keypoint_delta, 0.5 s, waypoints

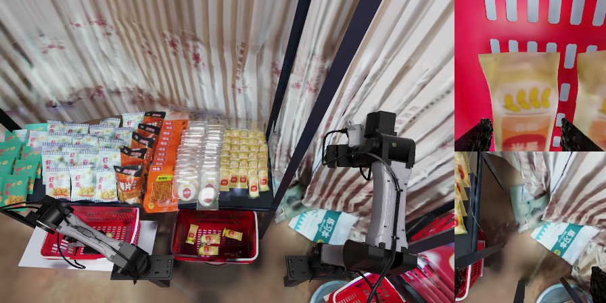R 380 663 428, -2 89 46, 100 1 1, 94. L -577 1261 287, 7 100 -6, -2 7 100, 51. Camera 1415, 2 83 56, 100 -2 0

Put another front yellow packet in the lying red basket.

R500500500495500500504500500 L518309508524501490520491482
